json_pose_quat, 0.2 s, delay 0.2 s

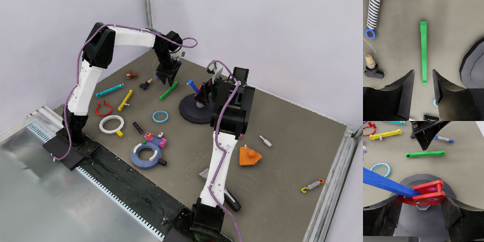R 459 17 100, 0 97 -26, 100 0 0, 70. L 469 213 60, 34 2 -94, 11 -99 2, 35. Camera -230 -399 776, 54 42 -73, 60 -80 -1
{"right": {"position": [0.459, 0.017, 0.100], "rotation": [0.431, -0.562, -0.559, -0.431], "gripper": 0.070}, "left": {"position": [0.469, 0.213, 0.060], "rotation": [0.001, -0.984, -0.053, -0.173], "gripper": 0.035}}

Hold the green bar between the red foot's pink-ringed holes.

{"right": {"position": [0.458, 0.016, 0.100], "gripper": 0.029}, "left": {"position": [0.473, 0.210, 0.032], "rotation": [0.003, -0.984, -0.049, -0.170]}}
